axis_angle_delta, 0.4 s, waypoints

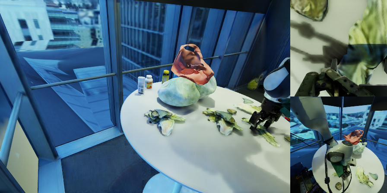R 454 -207 3, 0 0 -100, 31 95 0, 80. Camera 312 557 444, 73 -48 -48, -53 -85 5

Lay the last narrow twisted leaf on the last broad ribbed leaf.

position: 0.1 -0.3 2.4; rotation: -0.48 0.87 -0.11 0.4; gripper: 8.0
